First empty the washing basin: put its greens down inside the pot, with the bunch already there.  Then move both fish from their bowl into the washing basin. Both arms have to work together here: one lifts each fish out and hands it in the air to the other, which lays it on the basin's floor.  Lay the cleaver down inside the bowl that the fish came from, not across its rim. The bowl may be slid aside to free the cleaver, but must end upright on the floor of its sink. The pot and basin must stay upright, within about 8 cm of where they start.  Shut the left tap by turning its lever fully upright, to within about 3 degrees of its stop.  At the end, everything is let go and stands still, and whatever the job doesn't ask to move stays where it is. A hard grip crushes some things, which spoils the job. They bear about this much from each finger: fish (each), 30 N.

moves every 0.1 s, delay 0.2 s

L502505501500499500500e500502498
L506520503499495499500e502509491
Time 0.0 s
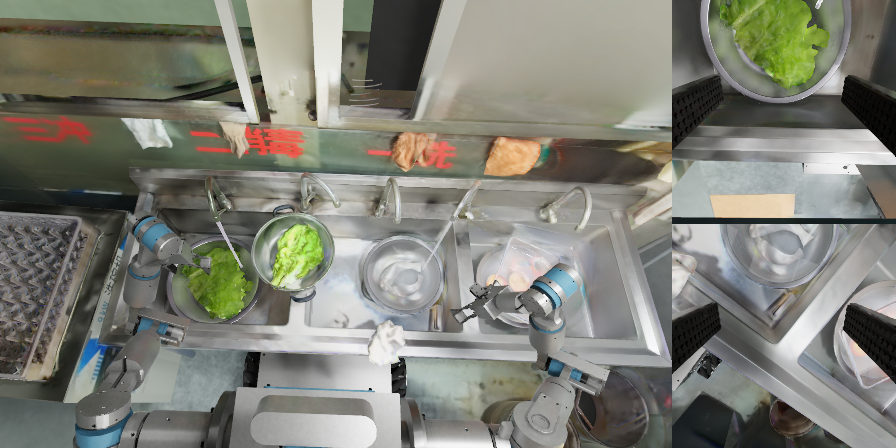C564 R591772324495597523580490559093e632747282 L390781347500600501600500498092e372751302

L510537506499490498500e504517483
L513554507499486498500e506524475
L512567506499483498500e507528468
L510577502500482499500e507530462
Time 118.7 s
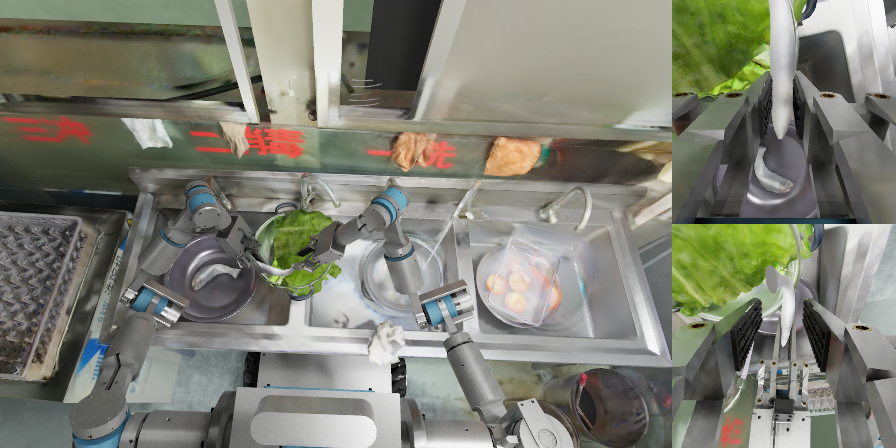C564 R471756348450586503480492402034e552734308 L430780349526594478471486405015e369734314

L401494462493503499500e453502467
L440494474496502499500e471499479
L476497489e488499491
L496500498
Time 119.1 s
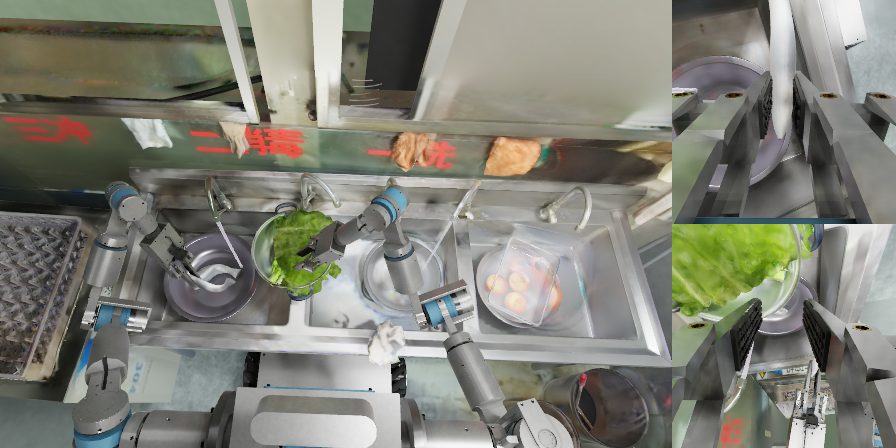C564 R471756348450586503480492402034e552734308 L389778336525591467467477409015e351736304

hold
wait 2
L502504503500499499500e500501499
L506515510501497497500e502506497
L511530519501493496500e504511494
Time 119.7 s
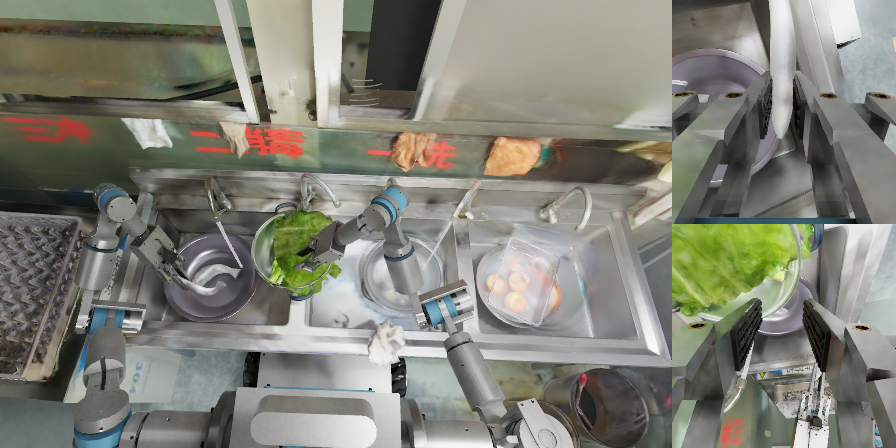C564 R471756348450586503480492402034e552734308 L388779336526591468467477409014e349736301

L512545526502490495500e505516491
L508559530503488495500e506519488
L501571531503487496500e507521486
L493580528504487499500e508522485
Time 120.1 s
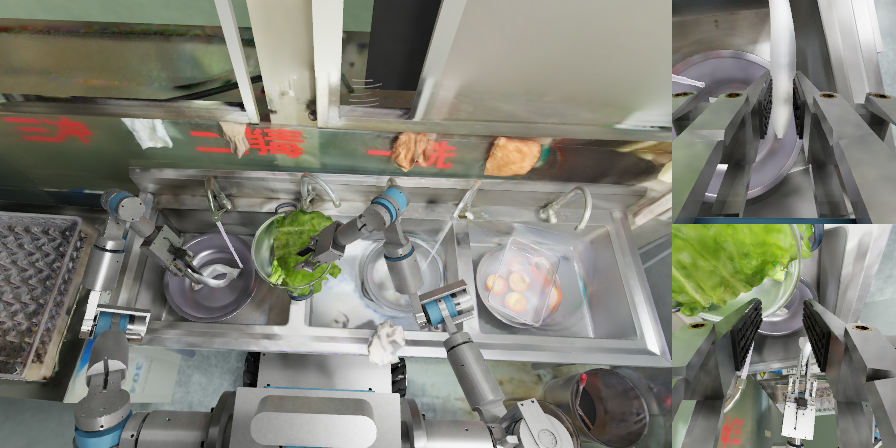C564 R471756348450586503480492402034e552734308 L392797347537590475477482404014e351742298

L484585521505488502500e508522483
L476584511504491504500e507520483
L472579502503493506500e507517484
L473567496503495506500e506515485
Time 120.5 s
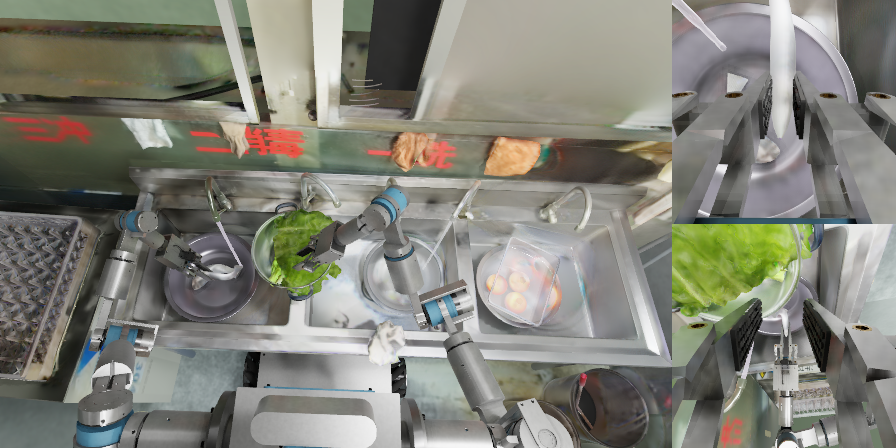C564 R471756348450586503480492402034e552734308 L386832357539591487493489401014e353750292

L478551493502497505500e505511488
L486530494501498503500e503506494
L495511498e501502498
L500502500
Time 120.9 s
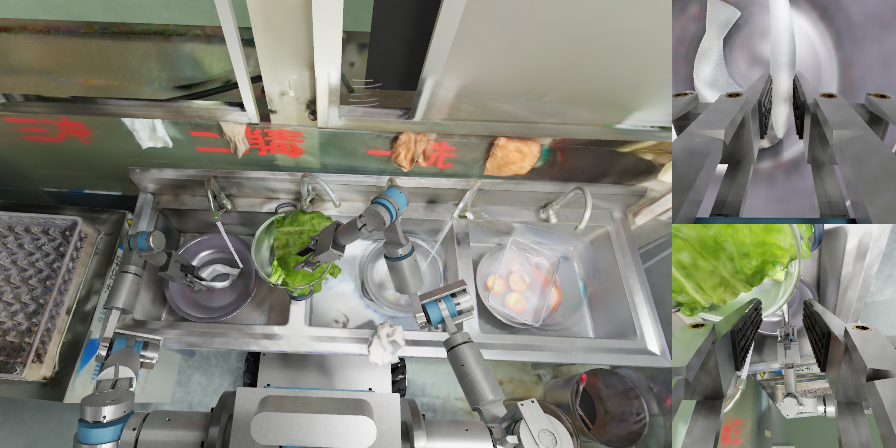C564 R471756348450586503480492402034e552734308 L376854354532594491500491400014e355755287

hold
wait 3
L500506499
L500512499
L501514499
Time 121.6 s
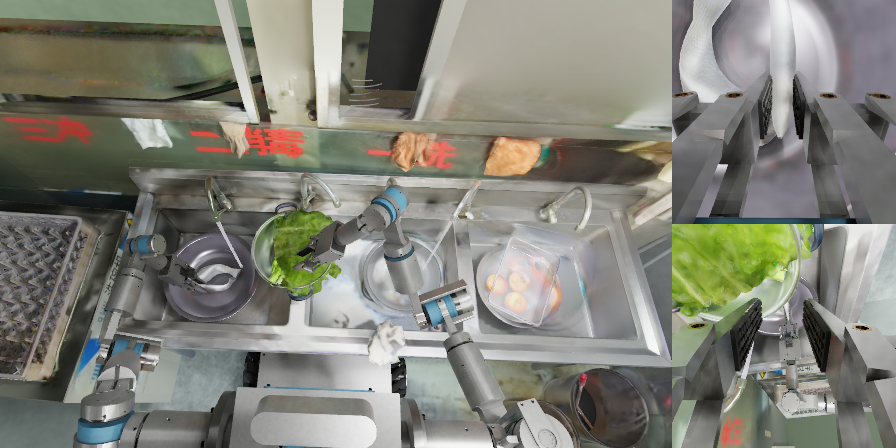C564 R471756348450586503480492402034e552734308 L377856355533594492500492400014e356756286

L502514499
L501514499
L501513500
L501511500
